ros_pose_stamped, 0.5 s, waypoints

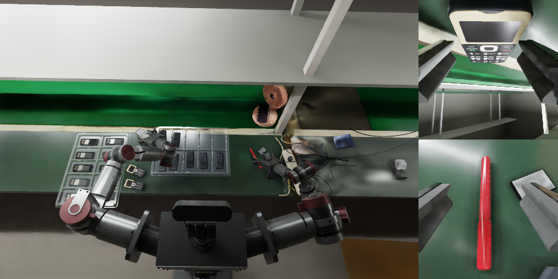R 460 -311 51, 65 27 -72, 39 -92 1, 61. L 612 387 21, 55 60 -58, -73 68 1, 57. Camera -163 -8 1319, 50 -1 -87, 1 -100 2
right_pose: {position: {x: 0.4605, y: -0.3111, z: 0.0508}, orientation: {x: -0.908, y: -0.184, z: -0.370, w: 0.072}}
right_gripper: {position: 0.0611}
left_pose: {position: {x: 0.6124, y: 0.3875, z: 0.0207}, orientation: {x: -0.353, y: 0.815, z: 0.186, w: 0.421}}
left_gripper: {position: 0.0566}

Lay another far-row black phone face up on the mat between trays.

right_pose: {position: {x: 0.4606, y: -0.3111, z: 0.0509}, orientation: {x: -0.908, y: -0.184, z: -0.370, w: 0.071}}
right_gripper: {position: 0.0625}
left_pose: {position: {x: 0.6142, y: 0.3884, z: 0.0659}, orientation: {x: -0.358, y: 0.812, z: 0.182, w: 0.423}}
left_gripper: {position: 0.0572}
